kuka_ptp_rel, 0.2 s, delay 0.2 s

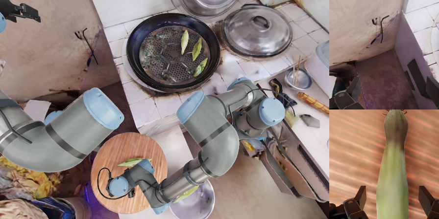R joints 32 -146 -80 -44 90 23, -265 211 176, 0 0 -100, 99 14 0, 73. L joints -46 -53 -111 -84 70 41, 373 525 748, 50 0 -87, -3 -100 -2, 88. Camera -230 20 1221, 36 -2 -93, -7 -100 0

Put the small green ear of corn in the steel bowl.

R: PTP_REL {A1 0.01, A2 1.13, A3 -0.21, A4 -0.94, A5 0.00, A6 0.01}
R: GRIP(74.1)
